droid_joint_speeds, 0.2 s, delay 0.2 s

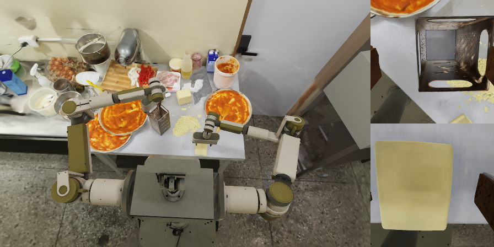R joints -19 66 -98 65 83 77, 392 -142 61, 13 0 -99, -1 -100 0, 84. L joints -9 75 -89 -89 99 -122, 506 168 277, 13 15 -98, 76 -65 0, 84. Camera -124 -37 1326, 46 1 -89, 5 -100 1

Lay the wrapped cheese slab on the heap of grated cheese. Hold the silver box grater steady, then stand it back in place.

[-0.05, 0.16, 0.39, 0.31, 0.00, -0.19, 0.00, 0.13, -0.28, -0.05, -0.25, -0.26, 0.15, 0.70]
